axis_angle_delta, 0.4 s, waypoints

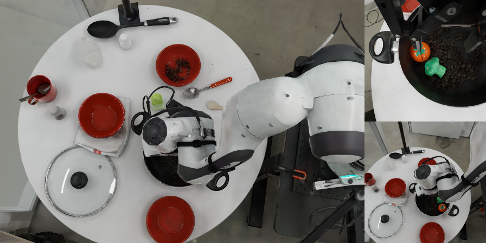R 502 65 141, -25 -7 -96, 88 -42 -20, 77. Camera 500 254 1437, 3 -21 -98, -98 -18 1

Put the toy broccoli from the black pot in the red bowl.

position: -3.4 -1.2 -11.2; rotation: -0.39 0.90 0.17 2.7; gripper: 7.6
